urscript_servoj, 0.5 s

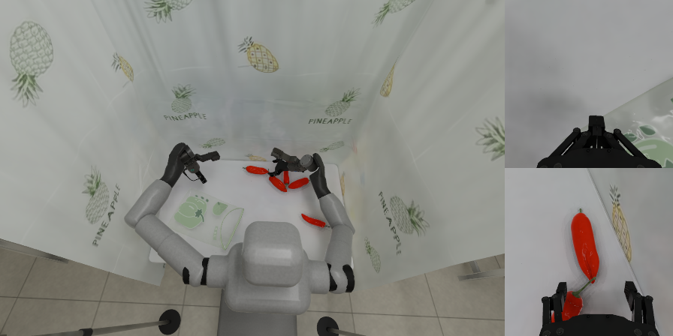R joints 52 22 -41 -67 1 33 60, 582 -43 93, 32 63 -71, 94 -32 13, 72. L joints -87 56 94 -74 -26 53 -72, 480 317 92, 2 -19 -98, -80 -59 10, 0. Camera -104 46 1236, 51 2 -86, 4 -100 1
servoj([0.9077, 0.3848, -0.7220, -1.1779, 0.0125, 0.5797, 1.0435]) # right
rq_move(0) # right
servoj([-1.5269, 0.9709, 1.6396, -1.2959, -0.4599, 0.9185, -1.2545]) # left
rq_move(255) # left

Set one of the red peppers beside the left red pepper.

servoj([0.9767, 0.3427, -0.8080, -1.0754, 0.0165, 0.5313, 1.0725]) # right
